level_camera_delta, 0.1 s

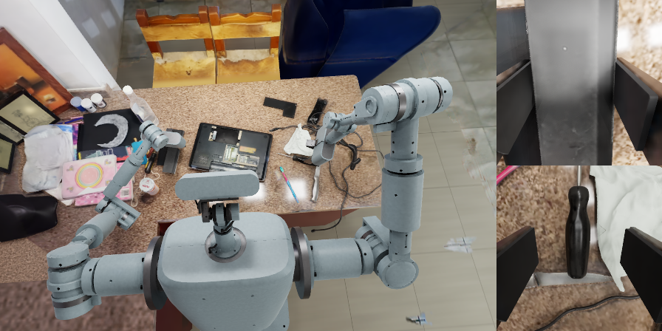R 257 1062 429, -21 98 7, 27 -1 96, 63. L -337 1134 497, 4 98 20, 99 -1 -13, 55. Camera 1157, 0 94 34, 100 0 0

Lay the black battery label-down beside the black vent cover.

R503521499503501516480 L500500500500500500508
